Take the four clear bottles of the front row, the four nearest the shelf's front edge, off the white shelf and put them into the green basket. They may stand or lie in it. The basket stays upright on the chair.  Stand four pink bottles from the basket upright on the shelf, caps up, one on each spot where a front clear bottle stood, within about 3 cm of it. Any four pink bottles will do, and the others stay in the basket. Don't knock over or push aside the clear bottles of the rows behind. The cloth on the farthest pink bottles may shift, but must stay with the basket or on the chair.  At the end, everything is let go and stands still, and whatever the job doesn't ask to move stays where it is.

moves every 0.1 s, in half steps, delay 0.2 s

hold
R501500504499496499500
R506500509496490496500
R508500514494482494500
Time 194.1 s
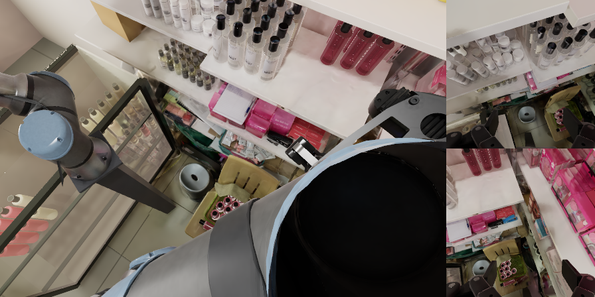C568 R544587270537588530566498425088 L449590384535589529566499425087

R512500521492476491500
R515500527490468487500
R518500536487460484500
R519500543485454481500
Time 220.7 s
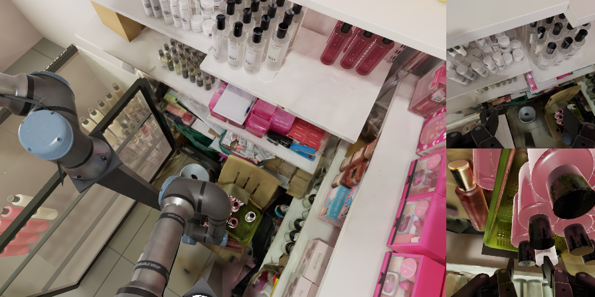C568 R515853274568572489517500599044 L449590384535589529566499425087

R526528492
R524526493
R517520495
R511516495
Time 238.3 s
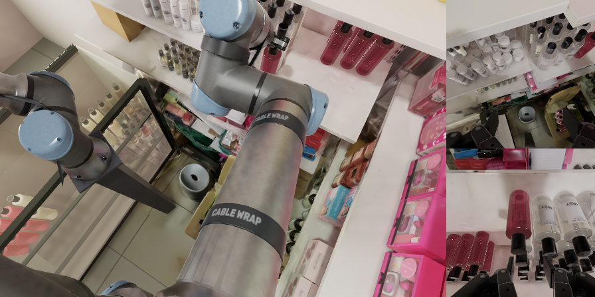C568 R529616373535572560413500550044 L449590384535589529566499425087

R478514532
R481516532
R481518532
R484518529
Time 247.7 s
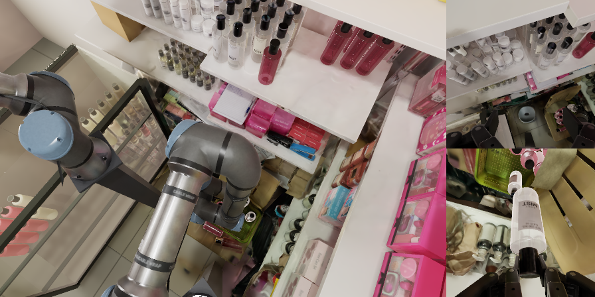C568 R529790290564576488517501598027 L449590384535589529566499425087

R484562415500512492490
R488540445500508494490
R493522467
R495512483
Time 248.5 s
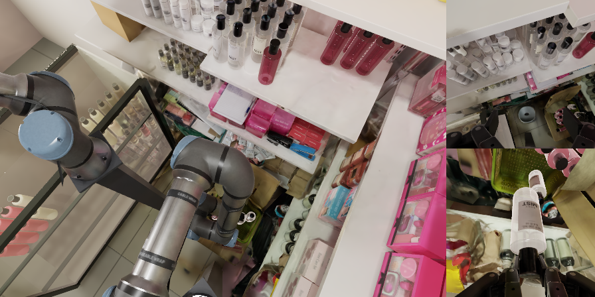C568 R527801275567572482526500597027 L449590384535589529566499425087

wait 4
R507508496500498500490
R514516492
R523524489500494500490
R528528486
R531532483500494500490
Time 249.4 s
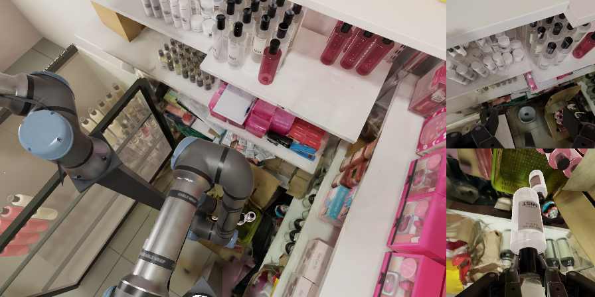C568 R527802274567572483525500597027 L449590384535589529566499425087

R531532483500494500490
R533534482500494500490
R533534482500492500490
R526526486
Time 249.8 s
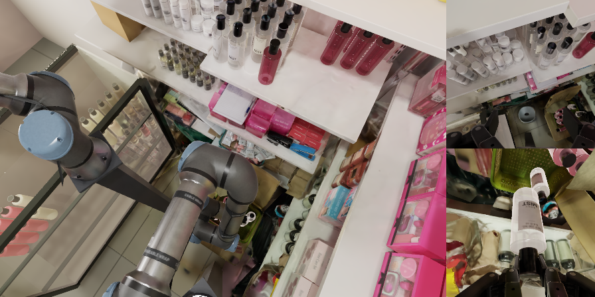C568 R531806272568572484522500598027 L449590384535589529566499425087

R524528488
R523530489
R523536489500496500490
R523538489
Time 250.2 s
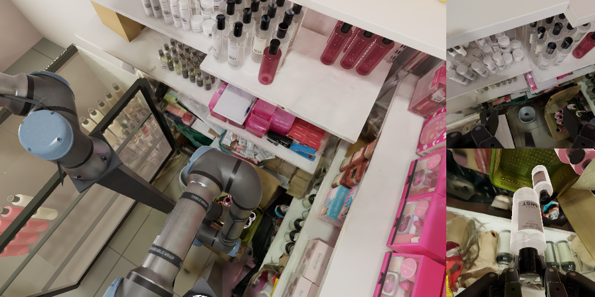C568 R534810271568572486520500598027 L449590384535589529566499425087

R519532490
R517534492501496501490
R513536493
R511542495
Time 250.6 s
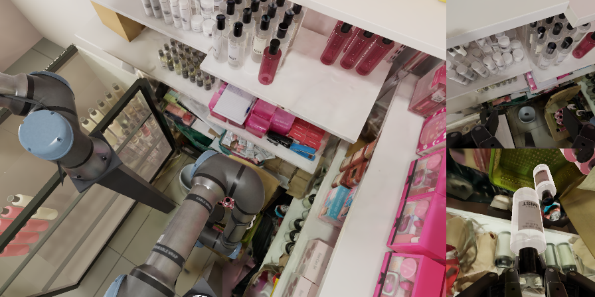C568 R537814269568572487518500598027 L449590384535589529566499425087

R510536496
R509538497
R504540499
R503542500
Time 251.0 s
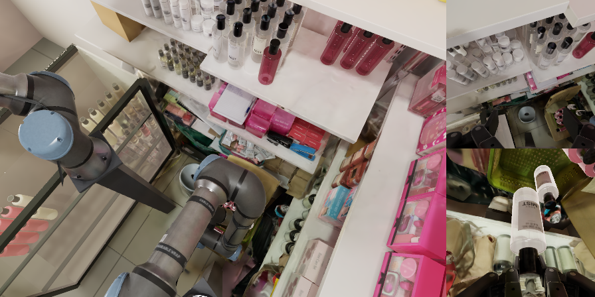C568 R538819269568572488517500599027 L449590384535589529566499425087

R501546499
R501548499
R501550499
R501550499
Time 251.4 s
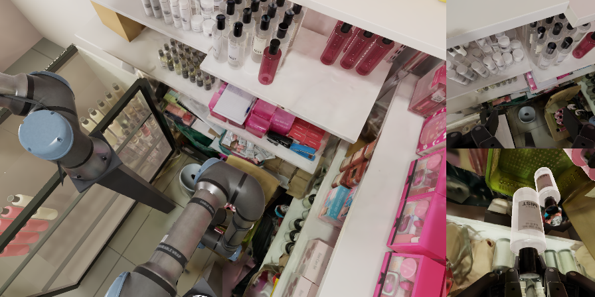C568 R538824268568572488517500599027 L449590384535589529566499425087

R501550501
R501540501
R501540501
R500540500
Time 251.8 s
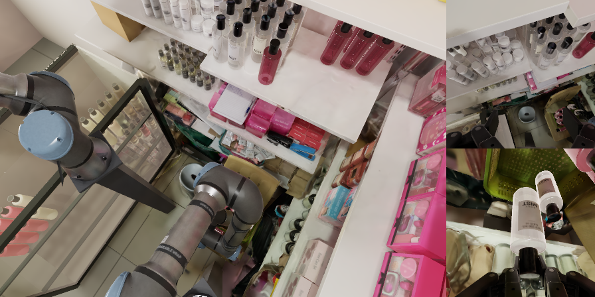C568 R538830268568572488517500599027 L449590384535589529566499425087

R500544500
R500546500
R500548500
R500550500
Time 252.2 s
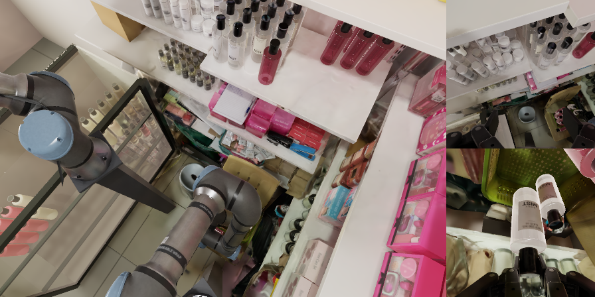C568 R538834268568572488517500599027 L449590384535589529566499425087

R500550500
R500550500
R500540500
R500540500
